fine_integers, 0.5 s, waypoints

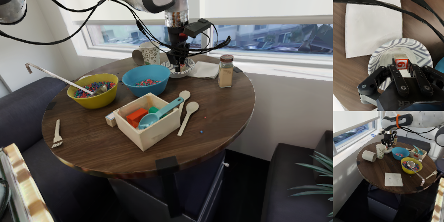R 751 -78 27, -2 0 -100, -99 -17 2, 30. Camera 227 -583 354, 51 62 -60, 71 -70 -11
75082,-7823,2704,23940,-20159,-228,3022

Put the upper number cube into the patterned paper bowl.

75139,-7863,2416,24022,-20204,53,4595
